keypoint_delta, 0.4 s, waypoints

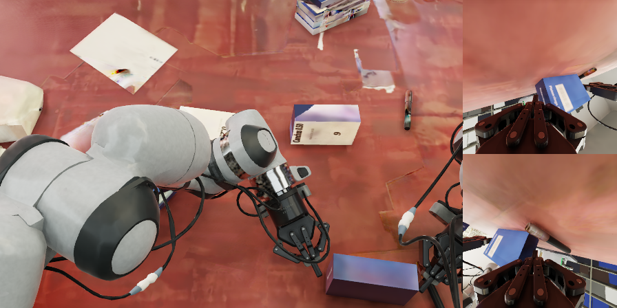R 378 903 316, -64 47 -61, 77 30 -57, 0. L 174 906 350, 44 47 -77, 89 -32 32, 0. Camera 953, 0 82 58, 100 0 0

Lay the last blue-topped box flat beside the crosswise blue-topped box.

R467492508491497511490498510 L536486496506501505514498506
